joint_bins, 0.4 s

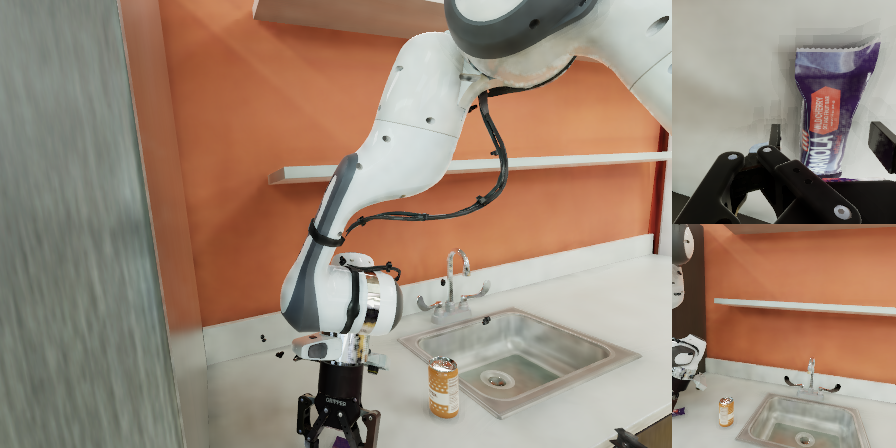R joints 24 33 6 -128 39 150 -143, 398 288 130, -26 28 -93, -73 -69 -1, 70. Camera -46 429 591, 92 -36 -13, -37 -93 -6

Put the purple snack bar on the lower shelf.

128 128 128 128 128 128 128 87
